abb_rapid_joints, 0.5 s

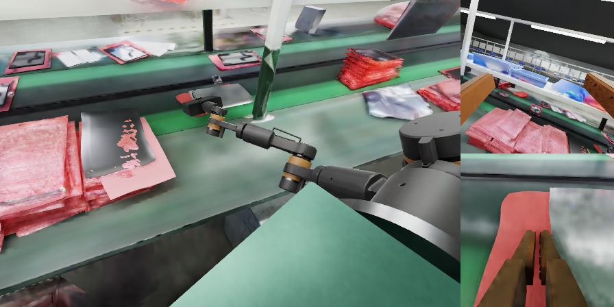R joints 144 -79 49 47 -14 -37 -121, 792 -482 19, 87 -18 -46, -20 -98 0, 3. L joints -157 -6 44 -143 91 -93 113, 226 493 651, 96 -2 28, -11 -95 30, 72. Base. Head -41 50. Camera 89 -41 613, 47 -47 -75, -65 -75 6
T_ROB_R: MoveAbsJ [143.7,-78.7,49.2,47.4,-13.8,-37.1,-120.9], vmax, fine, tool0;
T_ROB_R: g_MoveTo 2.8;
T_ROB_L: MoveAbsJ [-156.9,-5.9,43.8,-142.9,91.2,-93.0,112.9], vmax, fine, tool0;
T_ROB_L: g_MoveTo 72.0;
Set_base [0.0,0.0,0.0];
Set_head [-40.9,50.1];

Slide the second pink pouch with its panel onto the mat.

T_ROB_R: MoveAbsJ [140.4,-76.9,48.8,54.5,-11.6,-38.3,-123.7], vmax, fine, tool0;
T_ROB_R: g_MoveTo 2.1;
Set_head [-40.9,49.9];
